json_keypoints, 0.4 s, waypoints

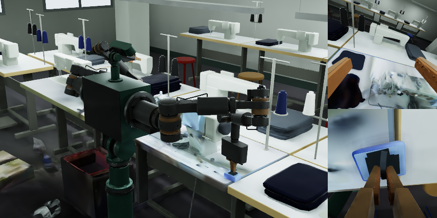R 394 -408 53, 0 0 -100, -11 -99 0, 6. L 414 412 451, 94 -2 -34, 9 -95 30, 72. Camera -1000 -1555 982, 61 72 -33, 77 -64 0
{"right": {"points": [393.5, -408.2, 173.0, 395.5, -395.3, 53.0, 392.7, -421.6, 53.0]}, "left": {"points": [300.8, 413.6, 491.5, 417.8, 367.9, 464.4, 409.4, 455.3, 437.0]}}

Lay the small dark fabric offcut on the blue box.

{"right": {"points": [393.0, -408.5, 172.2, 395.5, -389.0, 52.1, 391.6, -428.6, 52.2]}, "left": {"points": [300.9, 413.5, 491.8, 417.9, 367.9, 464.4, 409.3, 455.2, 437.0]}}
